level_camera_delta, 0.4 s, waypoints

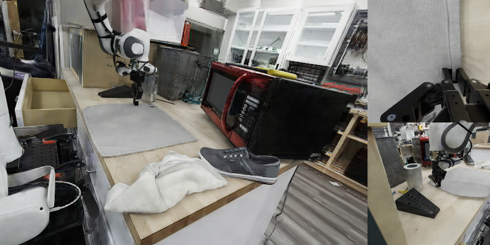R -204 291 905, 0 100 0, -49 0 87, 15. Camera 310, 7 37 93, 98 -18 0

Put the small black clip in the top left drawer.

R497467499500499500485
